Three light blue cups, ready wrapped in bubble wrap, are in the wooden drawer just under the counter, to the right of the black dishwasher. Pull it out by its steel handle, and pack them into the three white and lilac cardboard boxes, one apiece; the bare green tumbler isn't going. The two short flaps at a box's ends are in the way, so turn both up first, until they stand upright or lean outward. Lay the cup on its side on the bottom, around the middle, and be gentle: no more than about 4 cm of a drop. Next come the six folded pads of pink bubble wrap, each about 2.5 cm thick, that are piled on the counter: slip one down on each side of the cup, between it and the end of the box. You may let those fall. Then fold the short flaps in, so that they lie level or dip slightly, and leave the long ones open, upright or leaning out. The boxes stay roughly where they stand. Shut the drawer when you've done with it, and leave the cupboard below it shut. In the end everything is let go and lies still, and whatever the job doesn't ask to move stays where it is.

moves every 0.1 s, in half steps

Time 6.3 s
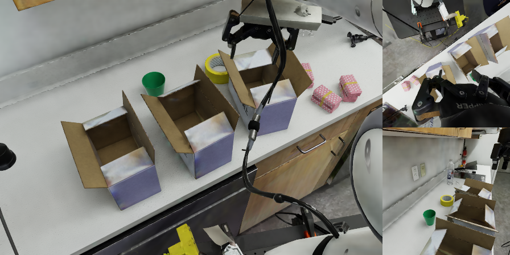C554 R528632386487599493401487510088e551548273

R506508513499512498500
R511518523501524497500
R520534546499544494500
R528546564500560491500
R536556576499572489500
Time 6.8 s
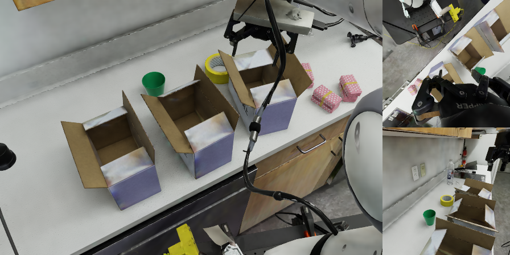C554 R530637391487599495406489531088e551548277

R538560584498578487500
R538558588498580487500
R537554591499580485500
R535550592499582485500
R536550594499582485500
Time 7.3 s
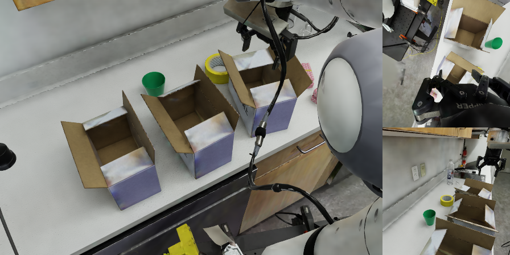C554 R537648404493600499432496573088e549549289

R535550592498580487500
R536550594498578487500
R531544583499566489500
R525536572500554491500
R518520551501534493500
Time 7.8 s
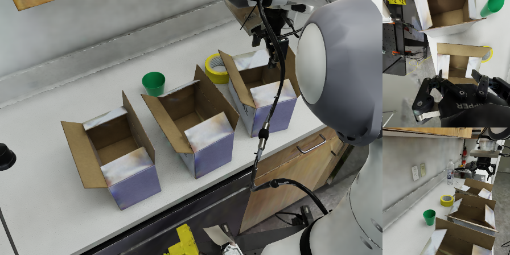C554 R541658416499600500468500595088e548552302

R513506536502520495500
R511496523501510497500
R509492518501506497500
R509492514
R508494512
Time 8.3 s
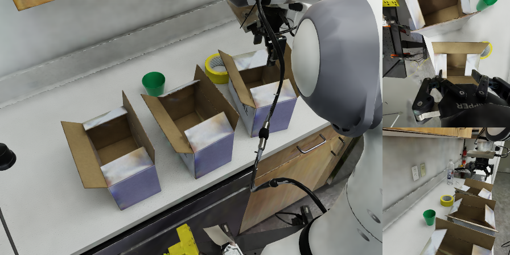C554 R542658419500600500474500596088e548553305

R506498508
R504500505
hold
hold
R500498496
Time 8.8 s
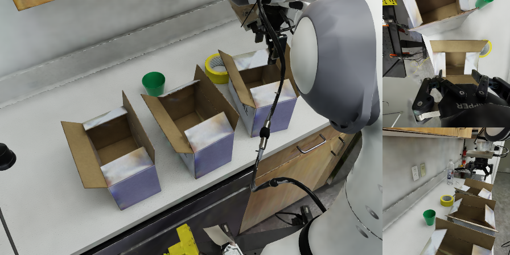C554 R543658420500600500475500597088e548554306

R499498494
R498498496
R498498496
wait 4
R509518487
R517536476497500499500
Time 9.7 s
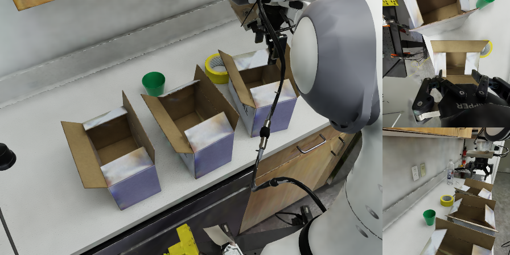C554 R543658419501600499475501597088e548554307

R531570459490500498500
R540598445485500496500
R537614447470500492500
R529618453457498489500
R521596455447498486500
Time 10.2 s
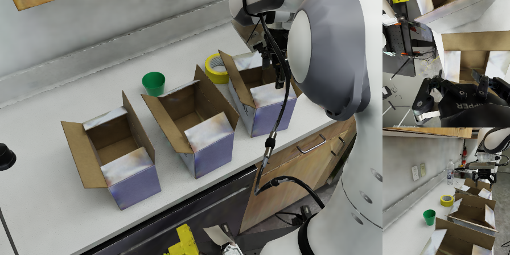C554 R549674408505598481476519595088e549557312

R517574461441498484500
R511546472449500486500
R508526480459500488500
R504514494474500492500
R504506503487500495500
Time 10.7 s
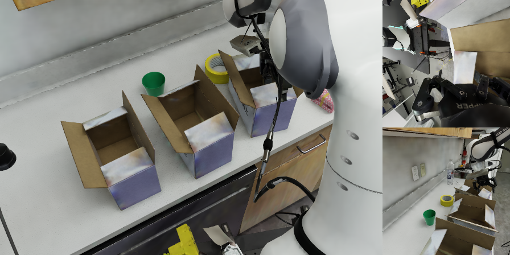C554 R552682401511588454478547585088e548565326

R499502507
R499500507
R502488495504498498500
R505476482506498499500
R507464468512498503500
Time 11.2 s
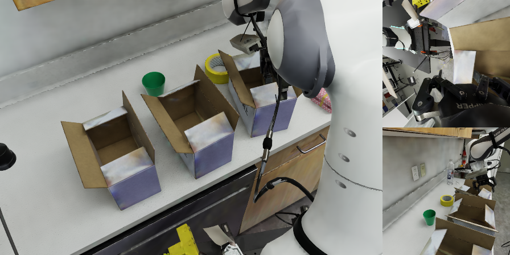C554 R552680401512588454478548585088e547565326

R509454454520498504500
R512458441528498507500
R512466432536498510500
R513484425541496512500
R510496420542496513500
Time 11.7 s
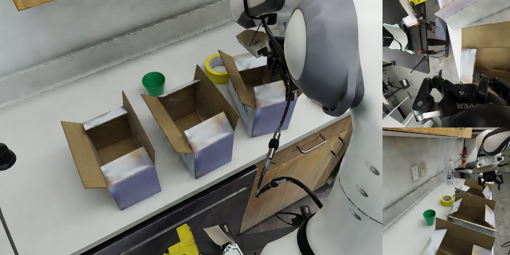C554 R555674396510594467478534592088e549556311

R510508420542496513500
R508516423540496514500
R501490446533496513500
R494460469526496512500
R482430522533500513500
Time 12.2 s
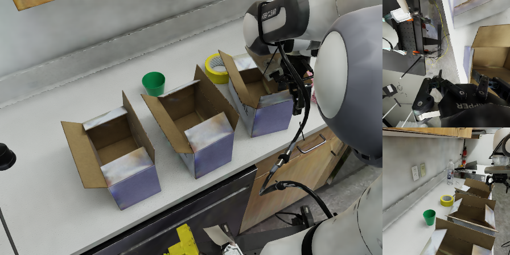C554 R557672388507599485477517596088e551550294

R472414567541502516500
R464434610552508517500
R461456641560512518500
R458492659565516516500
R460518667567518515500
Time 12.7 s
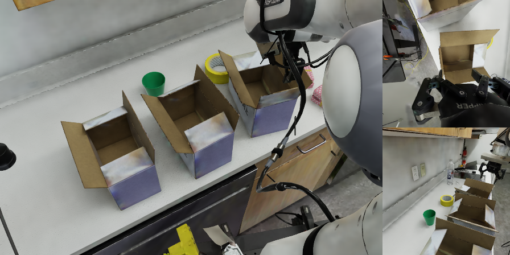C554 R552661408500599515482486597088e551549289

R464550661566522513500
R471574653562522510500
R481576622551520509500
R488568596541518507500
R495542560527512505500
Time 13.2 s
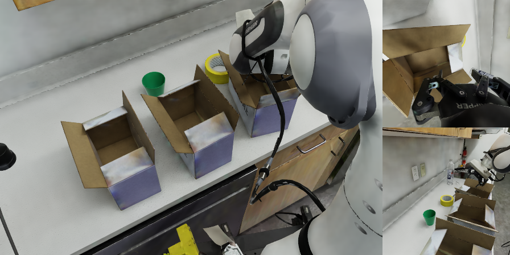C554 R547672435498587550494450586088e548555308

R499516536517508503500
R501496521511506504500
R502486513508504503500
R502486508508504503500
R502492504507504501500
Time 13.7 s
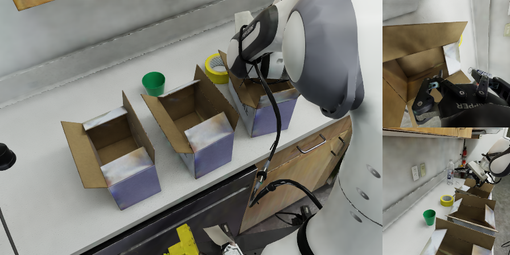C554 R546673439499584554497446584088e548557312

R503496501
hold
R504504494
R504504494
R504504494
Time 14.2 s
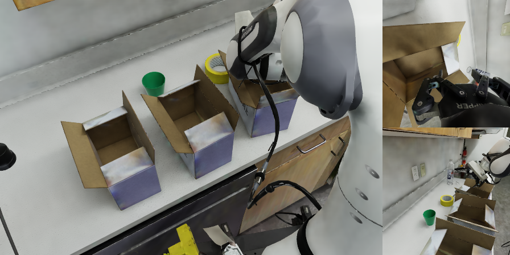C554 R547672440499583556498444583088e547557312

R500502496
hold
hold
hold
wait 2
R499526507509500500500
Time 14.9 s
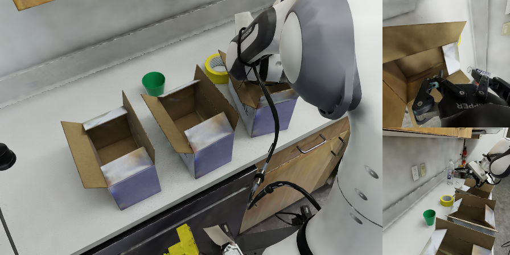C554 R547673439499583556498444583088e547557312

R497554512518500500500
R493580528522498500500
R491596542522498500500
R491580560518498500500
R487558575513498500500
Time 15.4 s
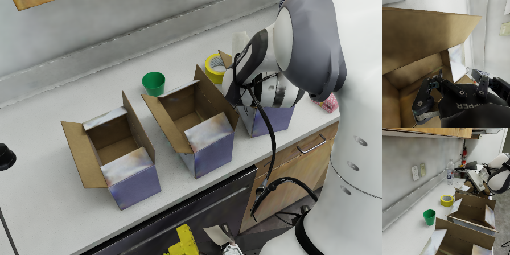C554 R545685442499575566499434575088e548564324

R489528570509498500500
R493510554506498499500
R496500537
R496498524
R496478524
